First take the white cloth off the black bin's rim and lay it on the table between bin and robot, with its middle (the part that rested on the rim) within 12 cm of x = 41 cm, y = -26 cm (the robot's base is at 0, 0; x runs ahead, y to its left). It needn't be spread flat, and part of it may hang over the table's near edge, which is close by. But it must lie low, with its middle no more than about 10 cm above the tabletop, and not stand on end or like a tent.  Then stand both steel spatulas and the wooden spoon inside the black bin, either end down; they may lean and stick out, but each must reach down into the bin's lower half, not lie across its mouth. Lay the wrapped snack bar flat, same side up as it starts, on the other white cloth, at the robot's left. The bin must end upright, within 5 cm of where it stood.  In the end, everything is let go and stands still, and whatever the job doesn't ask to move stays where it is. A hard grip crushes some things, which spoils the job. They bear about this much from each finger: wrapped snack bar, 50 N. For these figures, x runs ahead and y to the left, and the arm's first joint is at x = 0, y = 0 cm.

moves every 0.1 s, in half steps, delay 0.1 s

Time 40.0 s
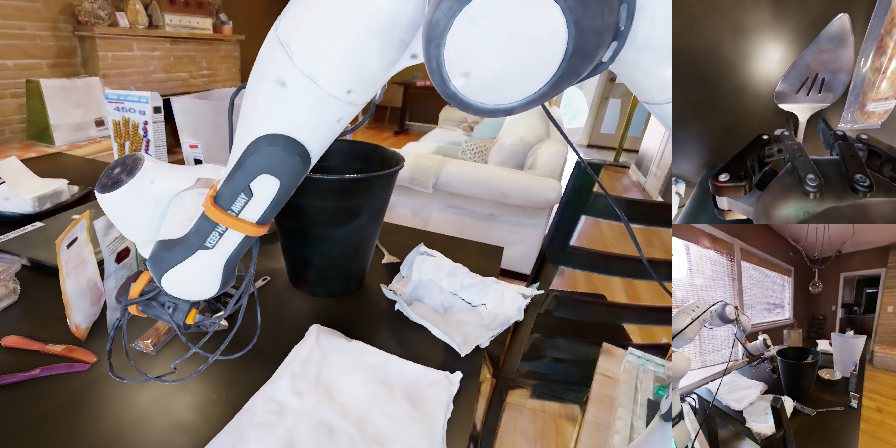C524 R454616410519588543409500541036e533493341

hold
hold
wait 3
R506498498499498498495
R509498498499500498495
R510500499499500498492
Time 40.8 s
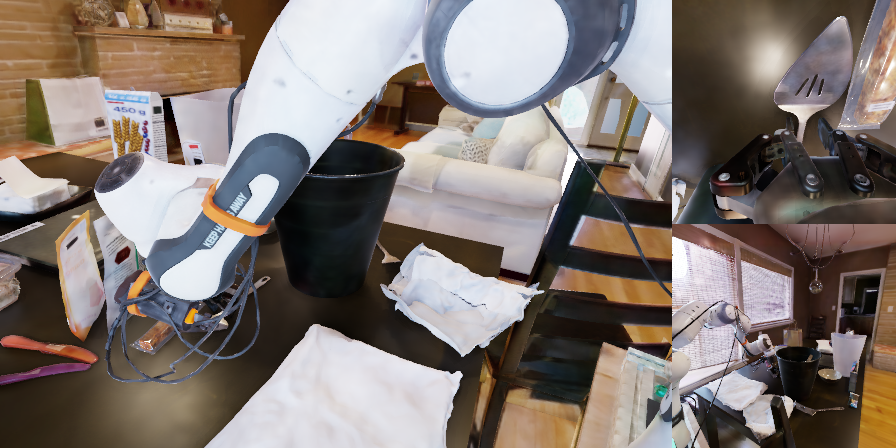C524 R453616409519588543409500541030e533493341

R511500501
R511500501499500498469
R511502501499500498473
R511502501499500498475
R513502500500500497484
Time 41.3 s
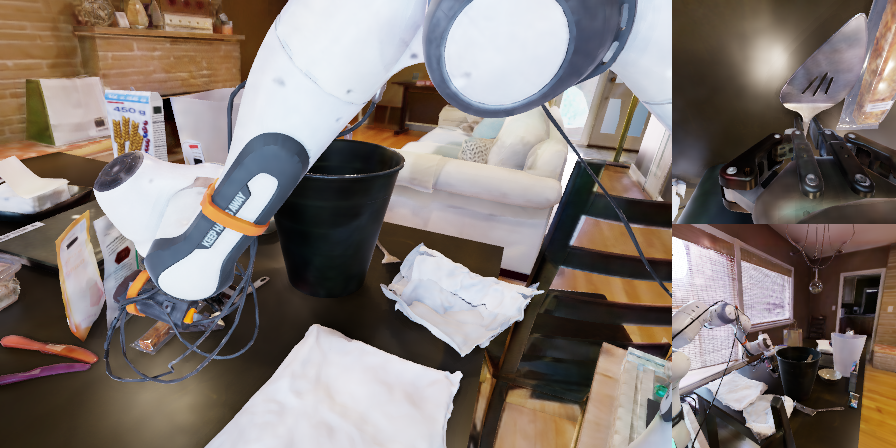C524 R453616409519588543409500541011e533493340

R513502500500500497488
R513502500500500497489
R513502500500500497489
R513502500
R513502500
R513502500
R513502500
R513502500
R513502500
R513502500
R513502500
R506478498499498498490
R498456494499494498490
R493420492496486498490
R487384490494478500490
R487338490491468502490
